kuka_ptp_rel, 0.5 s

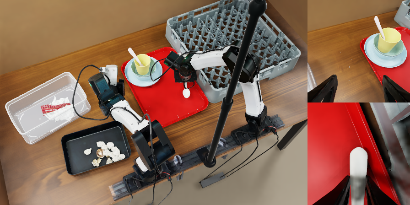R joints 30 115 71 -34 25 48, 374 -104 32, 36 -25 -90, -36 -93 11, 18. L joints 14 73 46 -11 31 22, 372 244 210, 78 -36 -51, -41 -91 1, 59. Camera -374 388 1282, 47 -20 -86, -41 -91 0

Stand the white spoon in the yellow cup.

R: PTP_REL {A1 3.87, A2 -19.52, A3 -18.52, A4 16.86, A5 2.94, A6 -14.38}
R: GRIP(0.0)
L: GRIP(59.6)
